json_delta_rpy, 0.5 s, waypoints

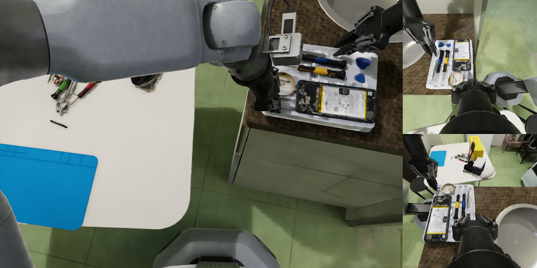R 566 -270 201, 7 47 -88, 99 -15 0, 19. L 415 -130 200, -7 -41 -91, -99 16 0, 4. Camera 149 3 850, 31 5 -95, 3 -100 -4

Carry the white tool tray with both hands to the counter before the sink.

{"right": {"position": {"x": 5.0, "y": -33.5, "z": -5.4}, "rotation": {"roll": -0.4, "pitch": 0.1, "yaw": -0.9}, "grip": 0.00}, "left": {"position": {"x": 6.5, "y": -30.6, "z": -3.9}, "rotation": {"roll": -0.5, "pitch": 0.1, "yaw": -0.5}, "grip": 0.00}}
